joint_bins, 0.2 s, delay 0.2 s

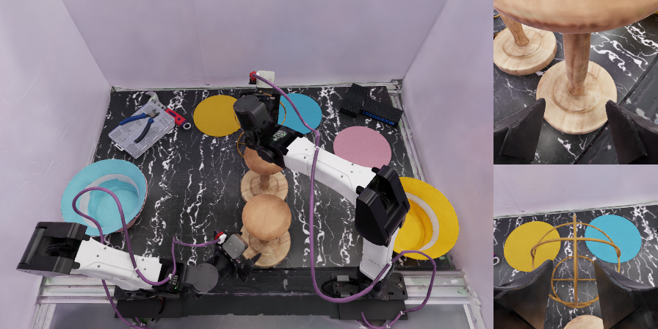R joints 47 107 92 -6 50 18, 440 -6 264, 97 -7 -24, -8 -100 -2, 50. L joints -97 59 11 30 -49 -13, 88 29 111, 67 -71 -20, -73 -68 -1, 71. Camera -156 16 958, 50 2 -86, 0 -100 -2

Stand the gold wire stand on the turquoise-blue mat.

126 131 129 131 126 127 147 128 128 128 128 128 128 208
